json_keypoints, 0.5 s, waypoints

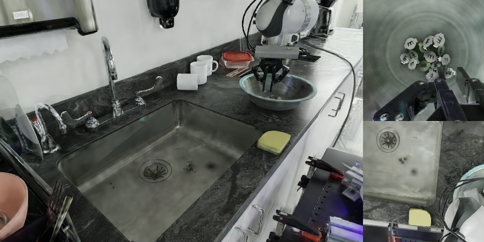R 412 -287 198, -1 -1 -100, 96 27 -1, 20. Camera 193 590 572, 50 -69 -52, -82 -57 -3
{"arm": {"points": [412.9, -285.5, 318.4, 392.6, -292.1, 198.7, 431.2, -281.2, 198.2]}}

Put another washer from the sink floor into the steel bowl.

{"arm": {"points": [410.3, -288.8, 305.5, 400.5, -291.8, 185.5, 419.8, -286.7, 185.5]}}
